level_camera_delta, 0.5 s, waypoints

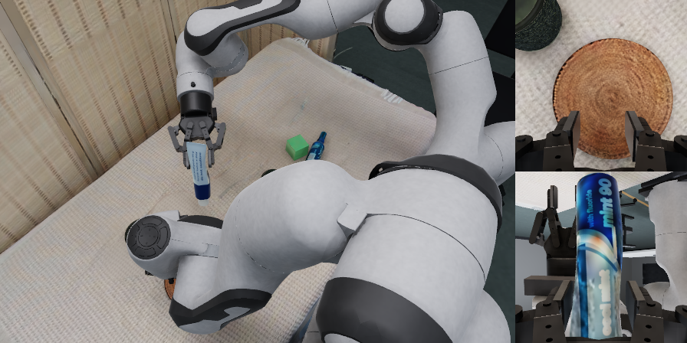R -130 715 519, 9 31 -95, 100 0 10, 40. L -171 867 320, -2 98 21, 98 -2 20, 35. Camera 986, 0 83 56, 100 -1 0

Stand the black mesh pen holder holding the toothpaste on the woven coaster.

R500500500500500500460 L431471542563563497501
